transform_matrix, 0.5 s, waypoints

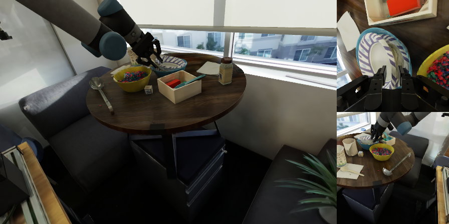R 708 -16 95, 54 -9 -84, -78 32 -54, 24. Camera 220 -591 361, 53 60 -60, 68 -72 -11
matrix: -0.313 -0.780 0.541 0.708 -0.944 0.320 -0.085 -0.016 -0.107 -0.538 -0.836 0.095; gripper: 0.024

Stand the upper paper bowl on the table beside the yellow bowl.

matrix: -0.307 -0.780 0.545 0.714 -0.946 0.312 -0.086 -0.016 -0.103 -0.542 -0.834 0.085; gripper: 0.013
